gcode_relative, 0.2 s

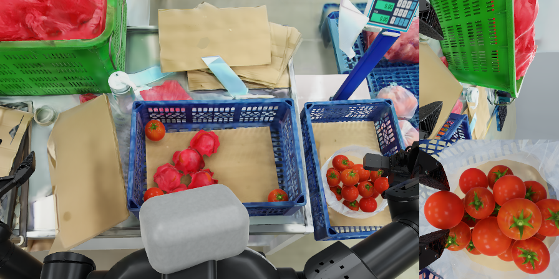R 348 -654 135, -3 -6 -100, 98 -19 -1, 62. L 377 455 509, 90 -34 -26, -35 -94 1, 92. Camera 12 -26 1397, 38 -1 -92, -2 -100 1

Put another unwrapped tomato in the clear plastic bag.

T1 G91 G1 X0.0 Y0.0 Z0.0 A-0.1 B0.2 C0.1 S60.2
